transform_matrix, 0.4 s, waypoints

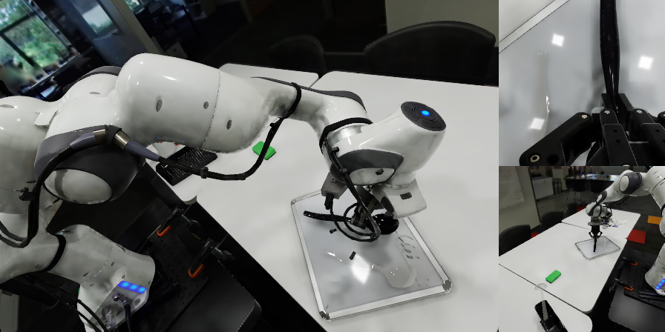R 501 -363 63, -19 36 -91, 96 27 -9, 13. Camera 222 -619 684, 30 71 -64, 66 -64 -40
matrix: -0.215 0.957 -0.192 0.501 0.892 0.273 0.360 -0.363 0.397 -0.094 -0.913 0.063; gripper: 0.013

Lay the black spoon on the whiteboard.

matrix: -0.213 0.949 -0.233 0.481 0.875 0.291 0.387 -0.383 0.435 -0.122 -0.892 0.032; gripper: 0.000
